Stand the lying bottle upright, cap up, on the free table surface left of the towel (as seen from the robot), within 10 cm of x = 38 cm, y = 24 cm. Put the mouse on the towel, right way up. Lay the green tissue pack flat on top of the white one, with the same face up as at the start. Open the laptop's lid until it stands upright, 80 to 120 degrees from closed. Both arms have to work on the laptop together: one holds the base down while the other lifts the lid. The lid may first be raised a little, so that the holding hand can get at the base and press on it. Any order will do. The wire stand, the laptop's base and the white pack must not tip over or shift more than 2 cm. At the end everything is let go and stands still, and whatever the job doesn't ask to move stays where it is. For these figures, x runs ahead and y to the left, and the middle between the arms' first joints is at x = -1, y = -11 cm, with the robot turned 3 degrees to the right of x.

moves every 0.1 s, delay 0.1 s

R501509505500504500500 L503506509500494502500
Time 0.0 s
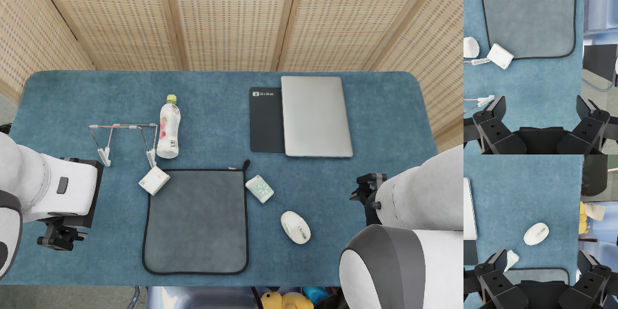C569 R564638268501600502495502400085e558555149 L437637275501600501495501400085e433554155

R501518509500509500500 L505512519499489503500
R502535518500517500500 L510522536499480506500
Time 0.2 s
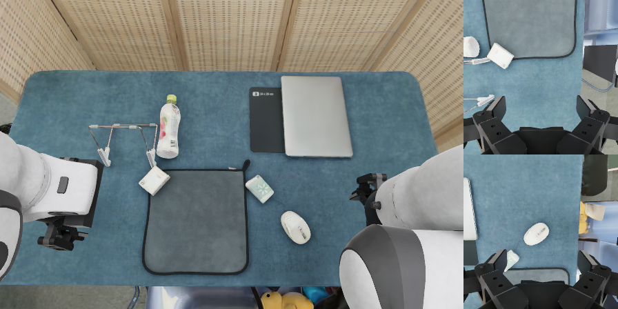C569 R565639269501600502493502400085e558554149 L438638275501600502499502400085e433554157

R503551525499524501500 L513532550498473509500
R501566527498529501500 L515539560497467510500
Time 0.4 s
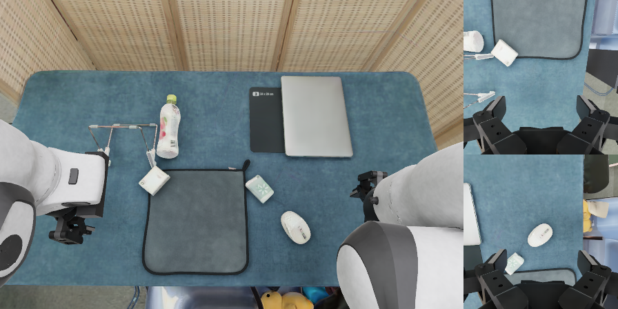C569 R565643272502600503483503401085e557552153 L440640280498600502511503401085e435551162

R498574527498533502500 L515543566496465511500
R493578520497535502500 L514544570495464512500
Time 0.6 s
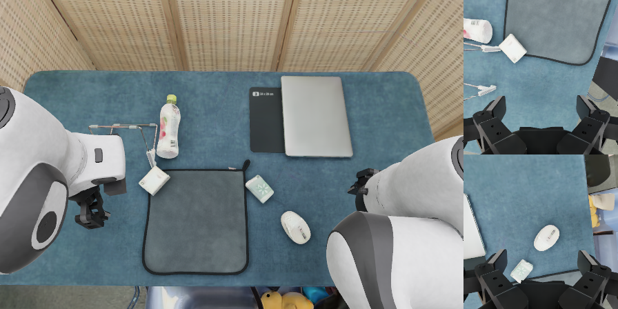C569 R566650274502600503472503404085e557551159 L442644286494600501524503403085e437549170

R488578513498535502500 L514543572495464511500
R481576501498536502500 L515539573496463511500
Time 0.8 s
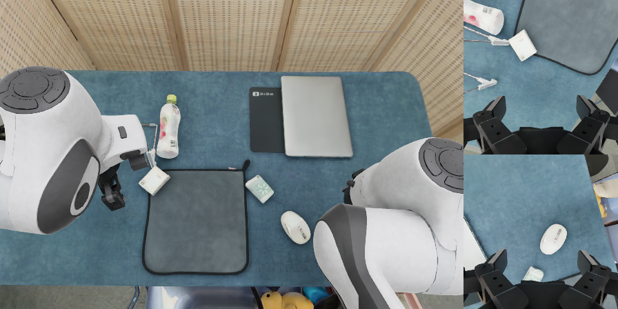C569 R565663278502600501453502412085e556548170 L444651296487599497545503411085e439547187

R476575492499536502500 L516535574497463511500
R473570487499533502500 L516529573497463511500
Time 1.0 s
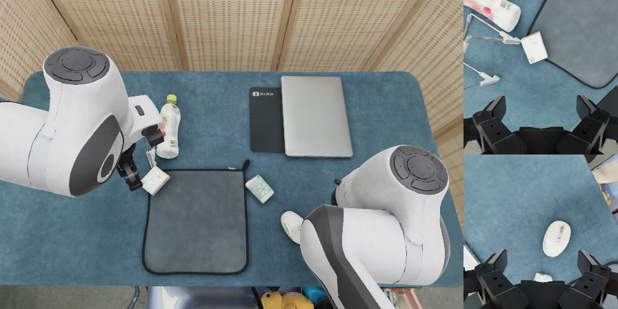C569 R562671278501600501441501419085e556547176 L446655303484598494556505418085e439547197

R473567485499531501500 L516523571496462511500
R475554492499522501500 L516516570495462511500
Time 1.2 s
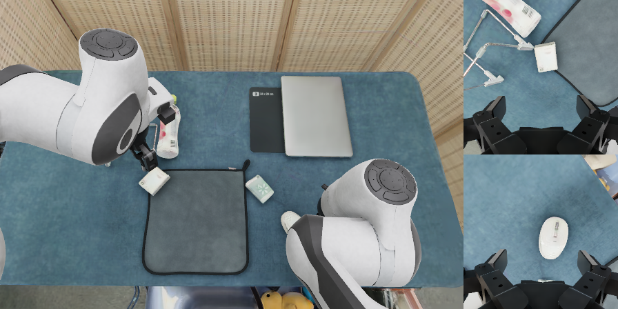C569 R557683275501600500427501432085e556546185 L449659315480597490574508433085e439550214

R478543499500515501500 L517511570495462512500
R486528503500509502500 L518512570495462512500
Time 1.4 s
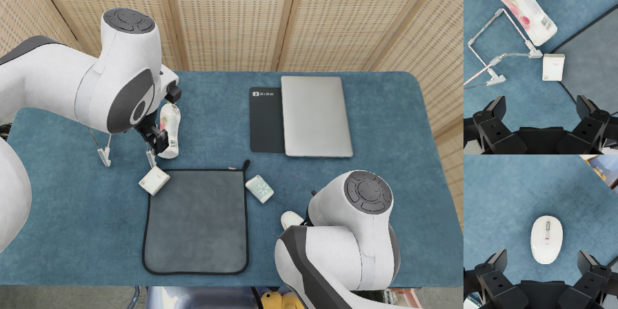C569 R554690274501600500421501438085e556546191 L452660323478596484585510448085e439554226

R493517504500505501500 L519515570496462513500
R498509503500503501500 L517534567496464513500
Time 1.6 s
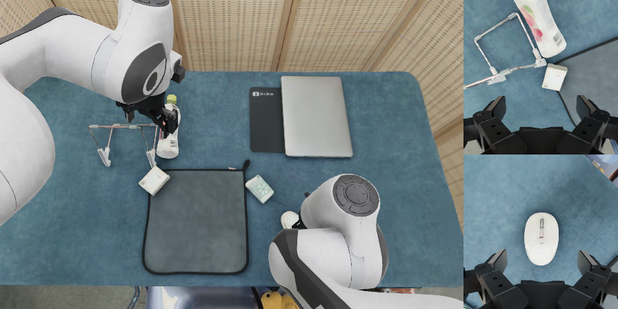C569 R552693274501600499420500440085e556547194 L455661332477595478592514465085e440561237

R499505504 L516552565496466512500
R499503504 L512569555496472511500
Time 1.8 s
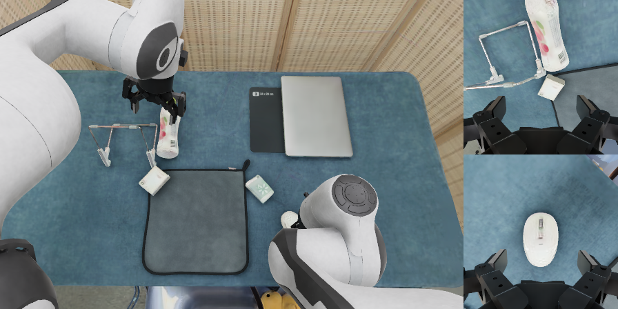C569 R552693274500600499419500441085e556547195 L457665341477594474596518481085e442570247

R498504503 L510579546496478509500
R498504502 L506569536497485507500
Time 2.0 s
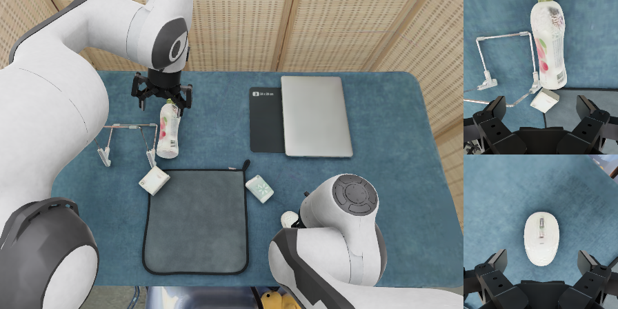C569 R552693275500600500419500441085e556547196 L459676347477592469597522492085e444580256

R498504501 L504554530498490505500
R499503500 L502530522498494503500
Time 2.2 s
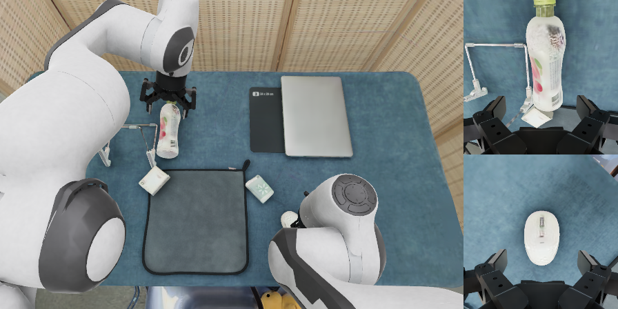C569 R552694275500600500419500442085e556547196 L459687351476591467597524497085e446590262

L502511515499496502500
L501500509499498502500
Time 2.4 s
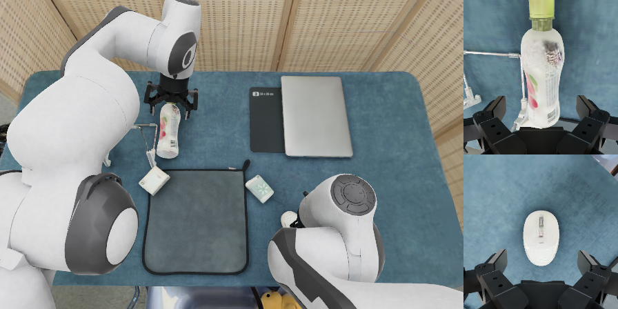C569 R552694275500600499419500442085e556547197 L460691353477591466597524499085e447595264

L501496505
L501497502
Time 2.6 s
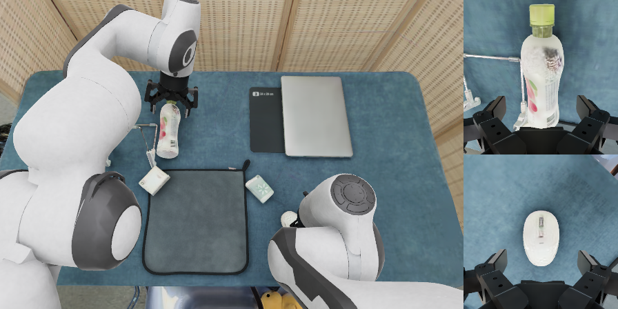C569 R552694275500600499419500442085e556547197 L460690355477591466597524500085e447596265

hold
L501503500
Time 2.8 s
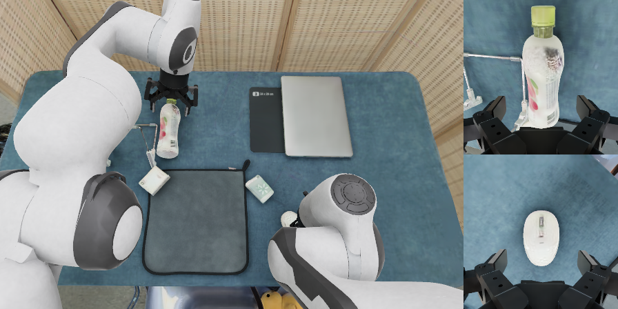C569 R552694275500600499419500442085e556547197 L460689355476591466597525500085e447597265

L501504499
L500503500
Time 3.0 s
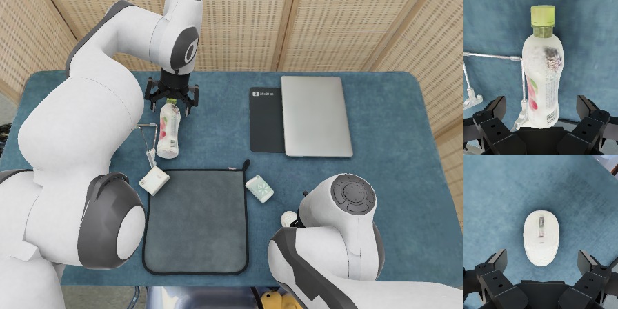C569 R552694275500600499419500442085e556547197 L460690355476591465597526500085e448598266

hold
hold
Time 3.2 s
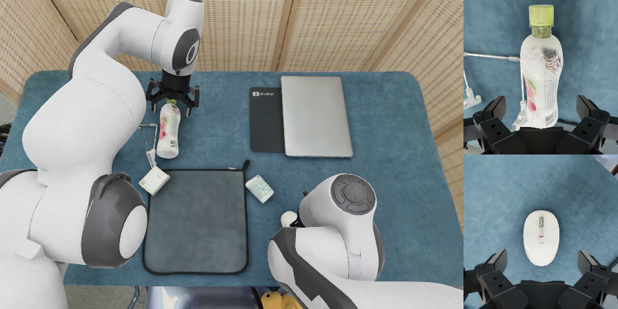C569 R552694275500600499419500442085e556547197 L460690355475590465597526500085e448599266

L499498500
hold
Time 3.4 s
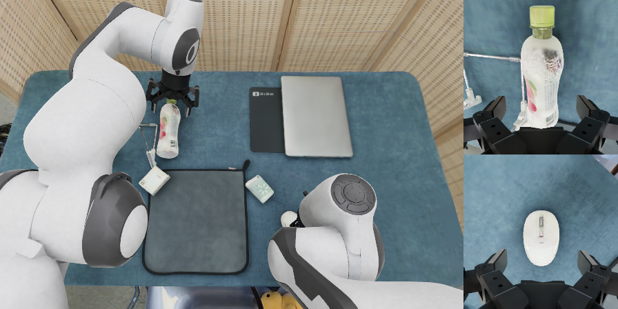C569 R552694275500600499418500442085e556547197 L460690355475590465596526500085e448599266

hold
hold
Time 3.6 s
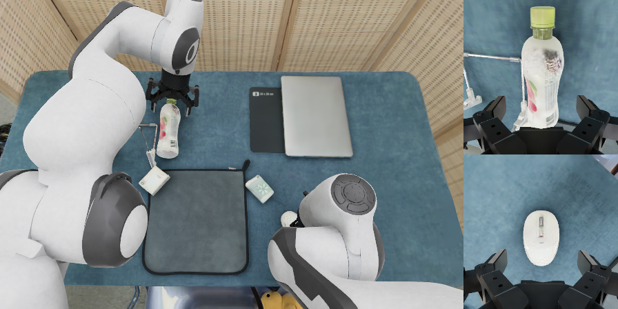C569 R552694275500600500418500442085e556547198 L460690355475590465596526500085e448599266

hold
R500509500 L498509494
R501520500 L496519491
R502532500 L494531486
R503542498 L492540485
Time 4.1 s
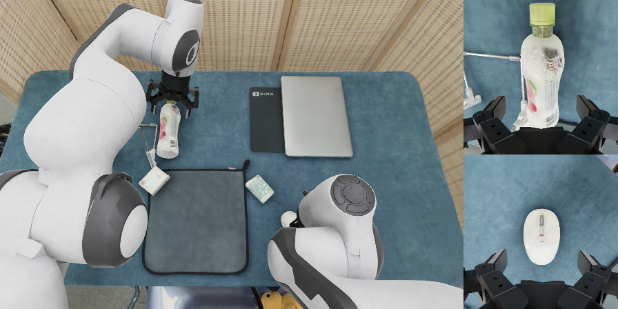C569 R552696276500600501419500442085e557548200 L459693353475590464596527500085e448599266

R503543498 L491539486
R502540498 L491533487
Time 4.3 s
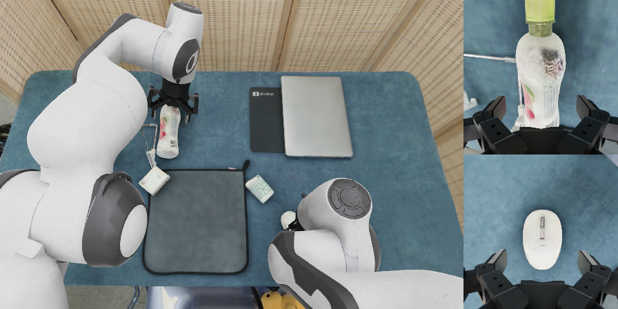C569 R552701275500600501419500442085e558549206 L458699351475590464596527499085e448599266

R502535500 L492526490
R502530502 L493521491503500499500
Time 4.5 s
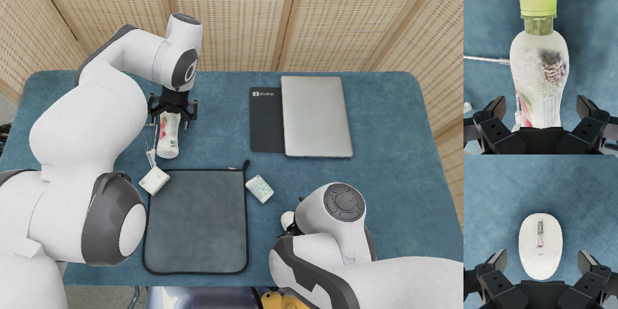C569 R552706274500600500419500442085e559550211 L457704349475589463596527499085e447599266

R502522504 L496514494503500499500
R500515504 L497507496503500499500
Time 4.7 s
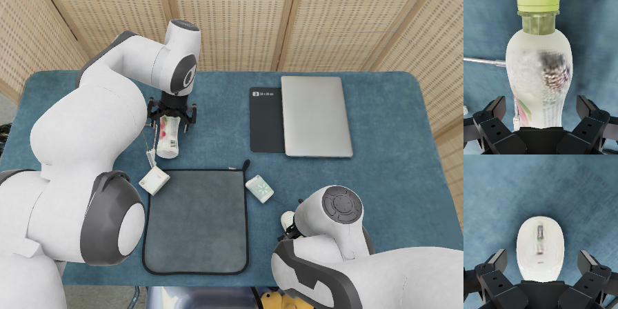C569 R553709274500600500418500442085e560552215 L457707349475590463596527500085e447599266

R500508504500500499460 L499501498503500499460
R500503503500500499460 L499497500503500499460
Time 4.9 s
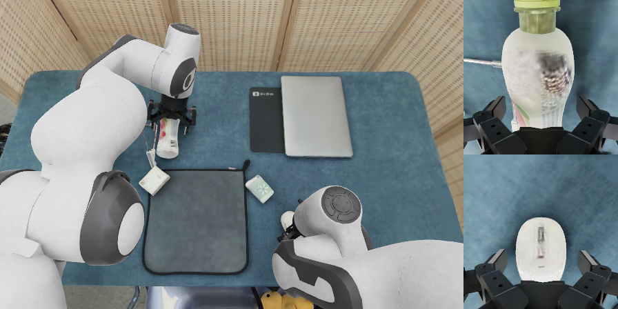C569 R552710274499600500418499442082e561552216 L457707348475590463596527500082e447599266

R500502503500499499460 L499496500503501499460
R501503502500499499460 L499497500503501499460
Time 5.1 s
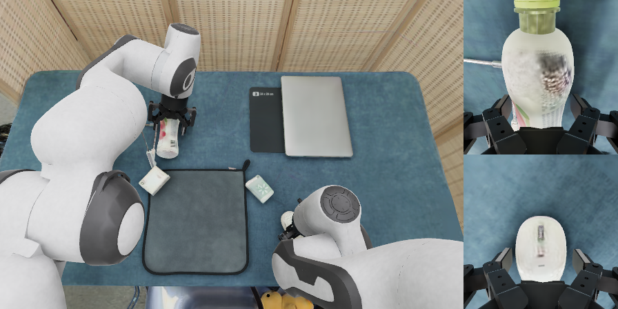C569 R552710275499600500418500443064e561553216 L457707348475590463596527500062e447599266

R501503502500499499460 L499498500502501499460
R501503501500499499460 L499499499502501499460
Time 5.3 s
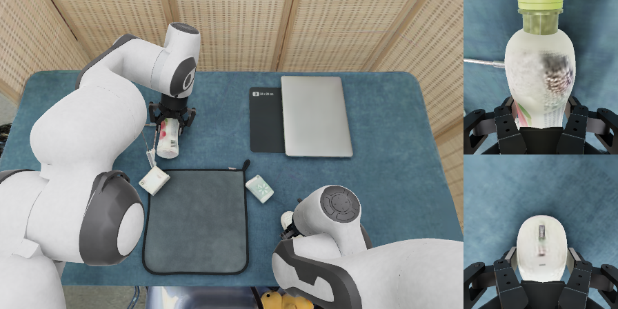C569 R552710275499600500418500442057e561552216 L457707349475590464596527500053e447599266

R501491501500499499460 L505487498502501499460
R501479501499500500460 L510476496502501499460
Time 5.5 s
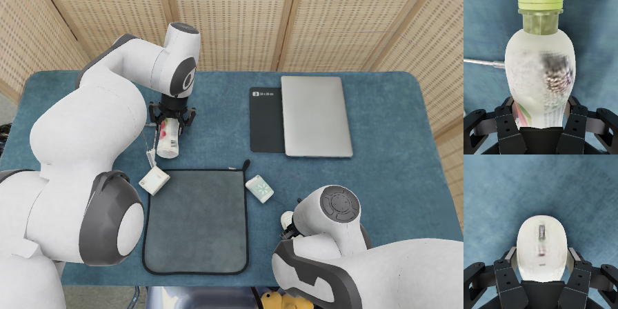C569 R552710275500600500418500442057e561552216 L457707349475590464596527500053e447598266

R486465502499496500490 L518455493
R472452501499491499490 L526437489502501498490
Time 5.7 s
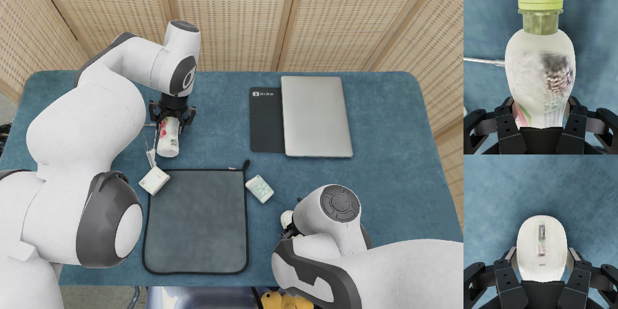C569 R551708276499600500418499442057e560551214 L458703349475591466597526500052e447595265

R450460502500484499490 L520421482502504495490
R433473501500479499490 L511412475503507492490
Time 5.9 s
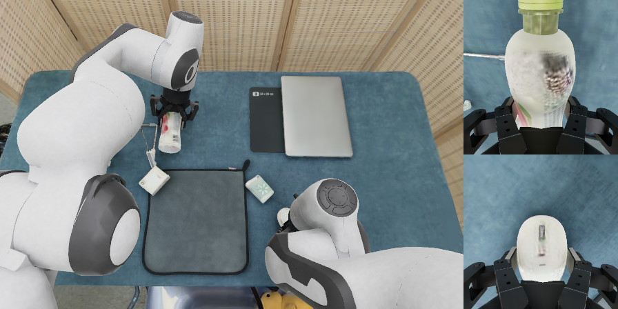C569 R545702277500600501422500438057e557550209 L462693350476592469597525499052e447590262

R422488499499476499490 L495414466505513487490
R418499498497475499490 L481419459507518482490
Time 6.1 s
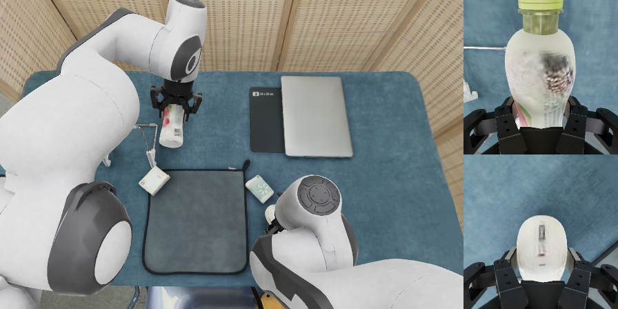C569 R534698278500600503430502428057e554549206 L463680348478594473598522495052e446581256

R420504501497476499490 L473440454510522477490
R422507504497477499490 L468459450512524475490
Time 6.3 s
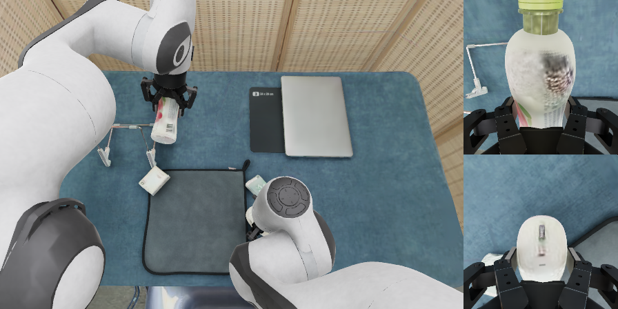C569 R521698277500600503440502420057e552550207 L460668345485597479598512486052e442570247

R434513506496481499490 L468480447513525475490
R445517506496484499490 L470492446513526475490
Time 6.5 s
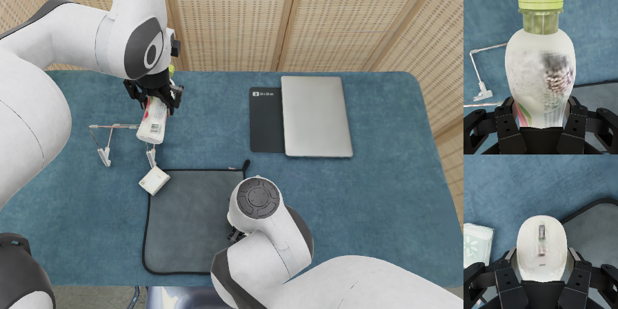C569 R512698278500600503448502415057e551551210 L456663342493599485597503478052e438563240

R465524505496490499490 L473499448514526475490
R480529504496494499490 L475501451515526475490
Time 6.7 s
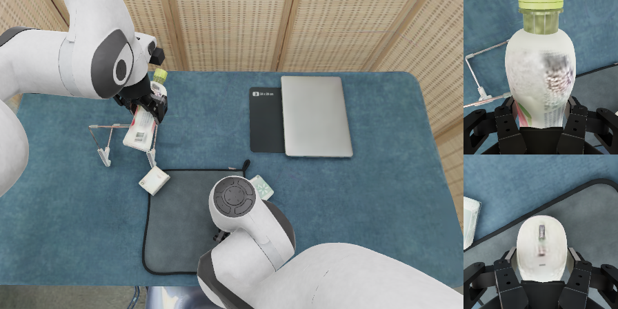C569 R502700278499600502456502410057e549553215 L450662334508599492592489462052e435555228

R492532503497497499490 L475500454517526475490
R498532504 L475499457517526476490
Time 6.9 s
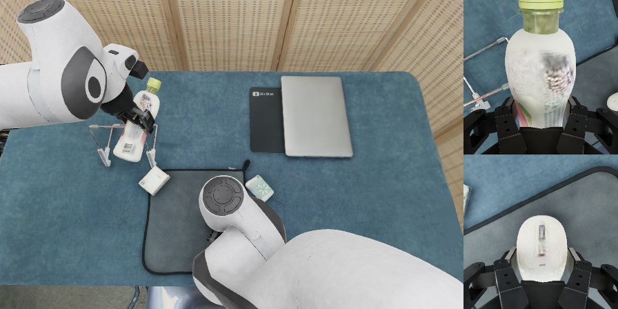C569 R500704278500600501458500409057e548555220 L446663327521598496585480450052e433552221

R499524505 L474497459518526476490
R498515504 L474496462518525476490
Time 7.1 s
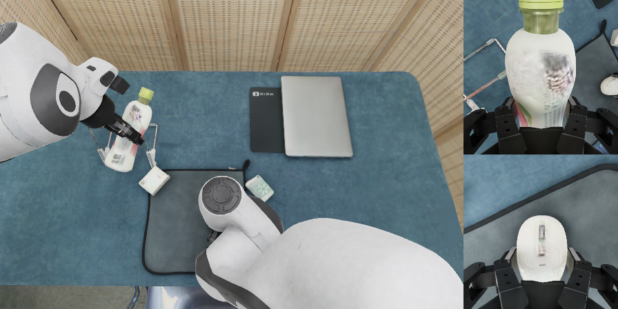C569 R501708278500600500458500409057e547557223 L442663321533594500575474439052e432550215

R498507504 L475495464518525476490
R498505504 L476494463517526475490
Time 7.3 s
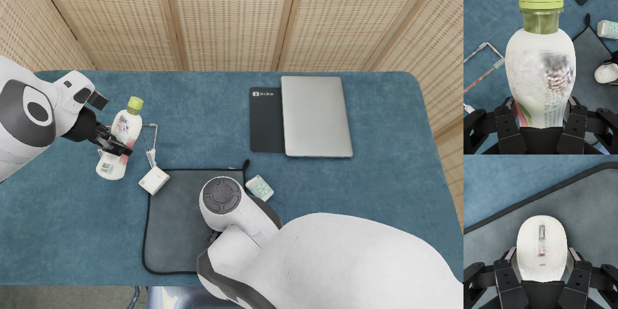C569 R500709278500600500458500409057e547558224 L437664316544590503564472428052e431549212

R498505503500500500519 L478493464517527474490
R498505503500500500519 L479492466517527473490
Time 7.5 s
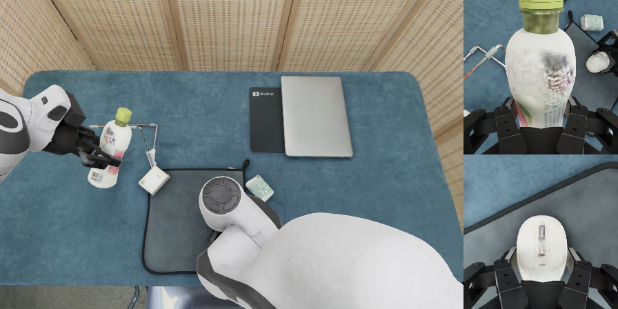C569 R500709279500600500459500409057e547558225 L432664309555584503551470419052e429549210

R499504503500500500519 L479491469518526473490
R499503502500500500513 L479493472518526472490
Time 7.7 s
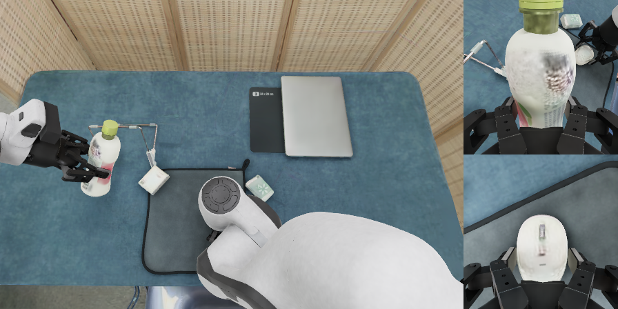C569 R500709279500600500459500409067e547558225 L429663304562578502540470413052e428549210

R500487501500500500505 L478497474518526472490
R500472500 L476500477517526472490
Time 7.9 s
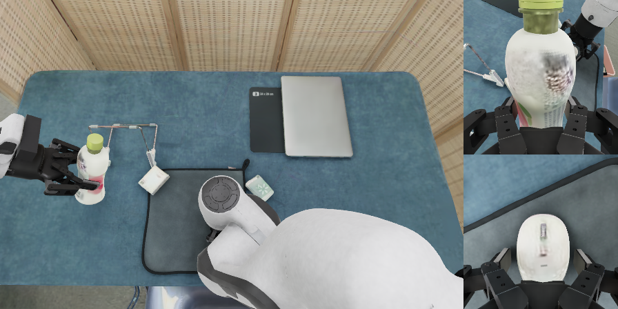C569 R500710280500600500458500409076e547559226 L425662296574568498521474406052e424550211

R512455509500504500500 L473512479517526471490
R526441517500508499500 L471523479517527471490
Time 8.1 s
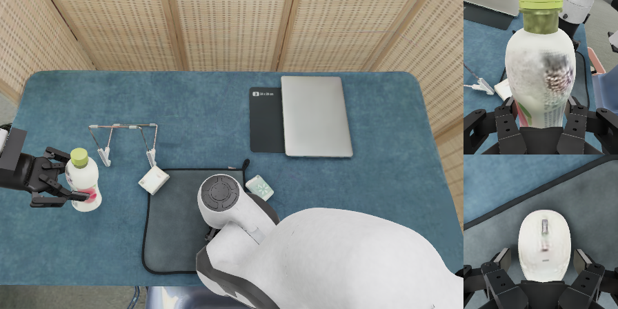C569 R498708281498600500457499410076e548557224 L422662291581558494507480402052e420552215

R548443532499514498500 L471543481515525474490
R564450541499518497500 L472558483513524477490
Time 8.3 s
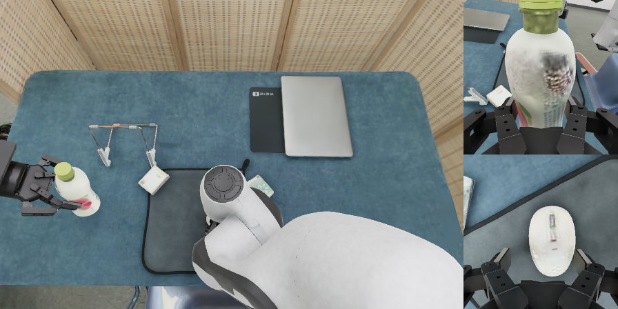C569 R503700286498600501451500413076e549555220 L418666287587548488493488401052e413556222

R569463543498520498500 L479559490509518482490
R567474542498520499500 L484553496507514485490
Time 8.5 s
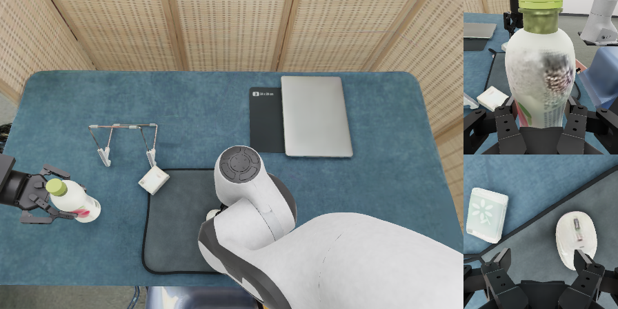C569 R513694295500600502441502419076e552553217 L415676283589542483484494401052e407562229

R551490531497514500500 L489542501505510489490
R536501521496508501500 L492533504504508492490
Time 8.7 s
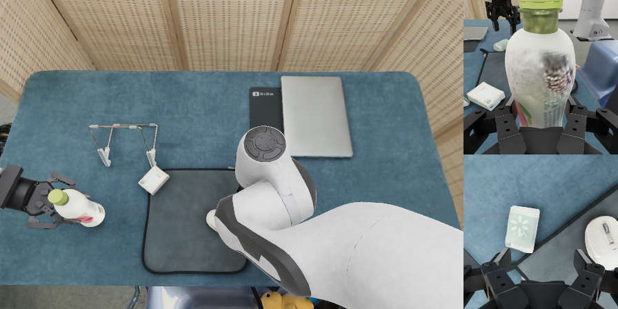C569 R524692302501600503433503425076e554553218 L414684282590538480480496402052e403567235

R516505508496503501500 L493527505503506495490
R504505499496500501500 L494525506502504496490
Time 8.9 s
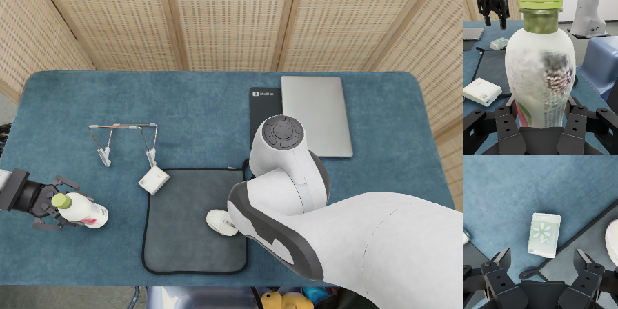C569 R528693305501600503431503428076e556554220 L413688282591536479478497402052e400571238

R498501495496499501500 L495518506502503497490
R498497495497498501500 L496512506503503497490
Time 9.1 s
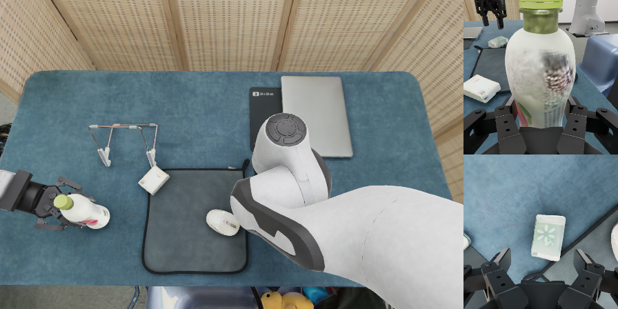C569 R528694305501600502430502428076e556555221 L413691282591535478477497403052e399573240

R498494495 L496507506503503498490
R499494495 L496504506503503498490
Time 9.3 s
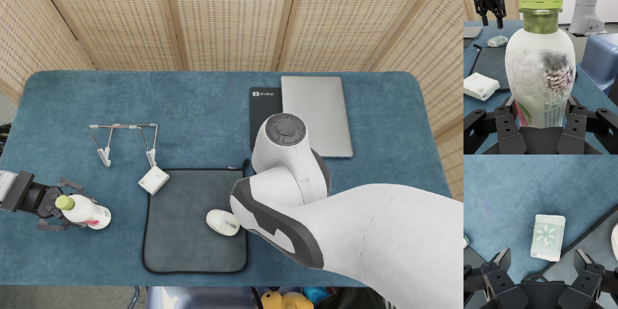C569 R528694305500600502431502428076e556555222 L413692282591535478477497403052e399574240

R499494494 L496504505503503499490
R499494494 L496504505502503498490
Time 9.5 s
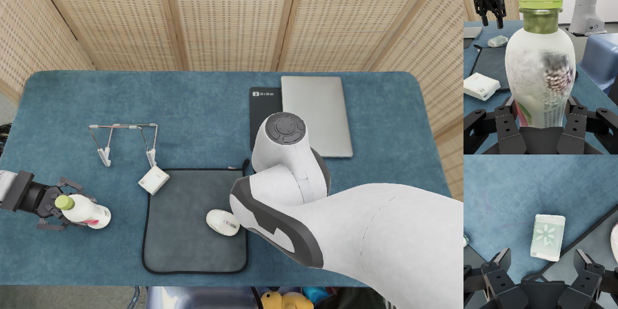C569 R528694305500600501431501427076e556555221 L413692283591535478477498403052e399574240

R500495495 L497504504502502498490
R501495497 L498504502
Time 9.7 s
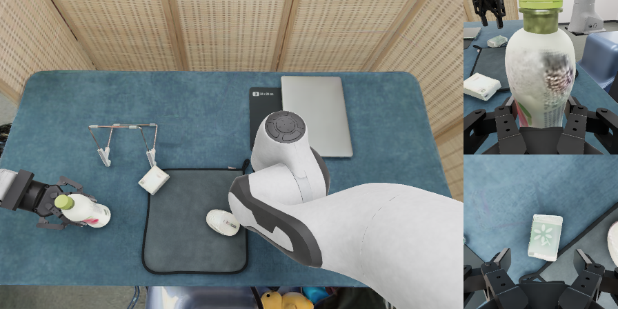C569 R527694304500600499432499427076e556555221 L412692283591535477475499403052e398575241

R502496498 L498504500
R502498498 L499504500
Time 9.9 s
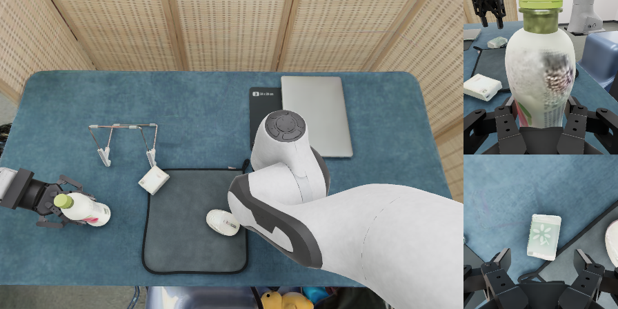C569 R527693304500600499432499427076e556554221 L412692284591534477475500403052e398575241

R502500498 L500504500
R501501497 L500504500
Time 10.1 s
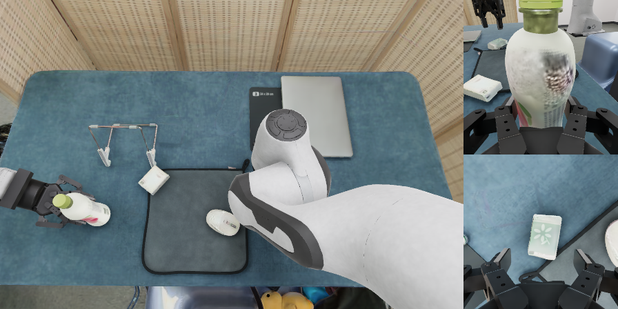C569 R528692305500600500432500427076e556554220 L412692284591533477475500403052e397576241

R501502497 L500504500
R500502498 L500504499
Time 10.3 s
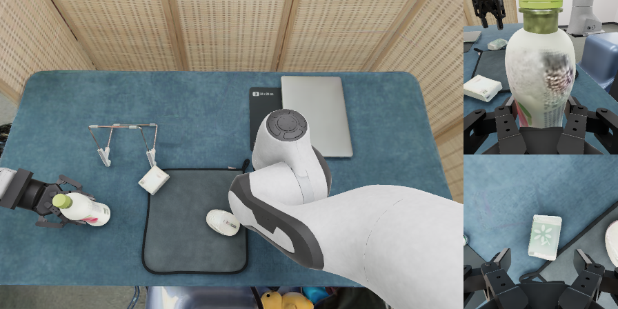C569 R528693304500600499432499427076e556554220 L412692284591533476475500403052e397576241

L500504499
L500504500
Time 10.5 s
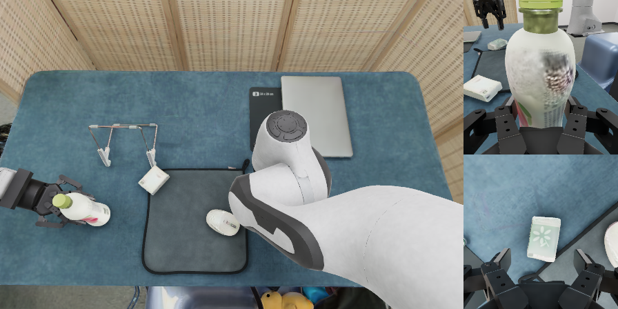C569 R528693304500600499432499427076e556554220 L412692284591533476475500403052e397576241

L500504500
L500504500
R499510501501503500500 L500504500500500501533
